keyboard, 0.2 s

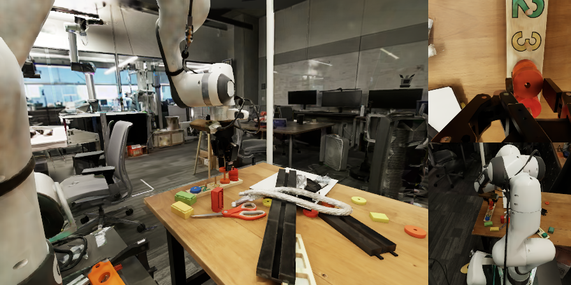R 32 243 726, 1 100 0, -54 0 84, 36. Camera 319, -1 21 98, 100 3 0

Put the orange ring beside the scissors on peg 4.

> f2 x36
